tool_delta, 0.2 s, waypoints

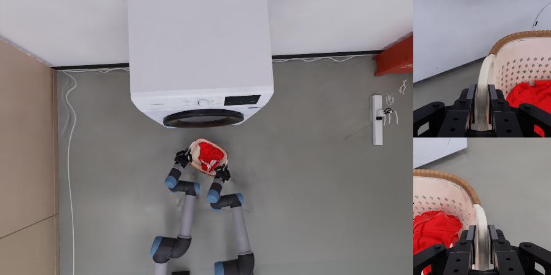R 139 1445 -114, 34 71 62, 88 -1 -48, 12. L -130 1447 3, 36 58 74, 90 0 -43, 11. Camera 1649, 0 100 7, 100 0 0

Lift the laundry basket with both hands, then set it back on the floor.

R480497520500500500488 L479499516500500500490
